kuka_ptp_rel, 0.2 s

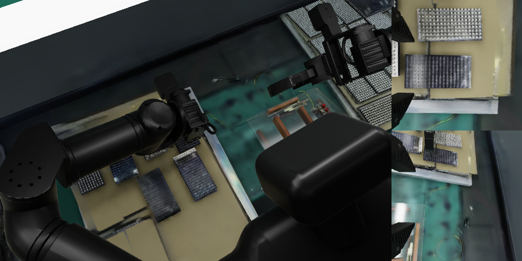R joints -112 -101 106 -144 -154 33 -55, 331 -228 221, 39 32 -86, 0 -94 -35, 80. L joints 78 148 65 -116 163 5 67, 394 25 93, 15 -1 -99, -8 -100 0, 80. Camera 24 212 1000, 37 -22 -90, -52 -86 0

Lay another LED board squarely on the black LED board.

R: GRIP(80.9)
L: PTP_REL {A1 0.29, A2 3.18, A3 0.27, A4 8.31, A5 0.38, A6 5.43, A7 -1.82}
L: GRIP(81.3)
